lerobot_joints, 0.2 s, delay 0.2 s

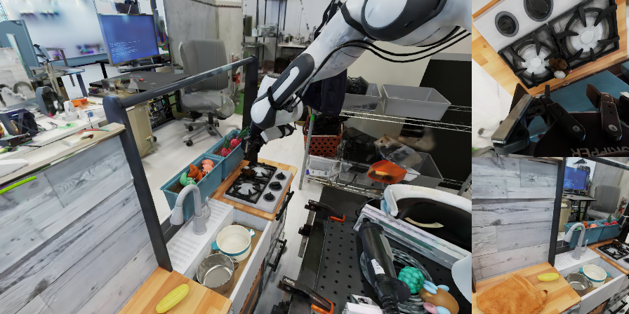R joints -35 57 7 -88 -5 161 -4, 663 -352 148, 26 -6 -96, 40 92 4, 64. Camera 306 434 644, 41 -75 -52, -88 -48 0
{"j1.pos": -35.3, "j2.pos": 57.0, "j3.pos": 7.3, "j4.pos": -88.1, "j5.pos": -4.7, "j6.pos": 160.5, "j7.pos": -4.4, "grip.pos": 72}

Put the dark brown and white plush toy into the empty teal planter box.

{"j1.pos": -41.2, "j2.pos": 64.0, "j3.pos": 13.5, "j4.pos": -83.0, "j5.pos": -14.2, "j6.pos": 160.8, "j7.pos": -29.5, "grip.pos": 68}
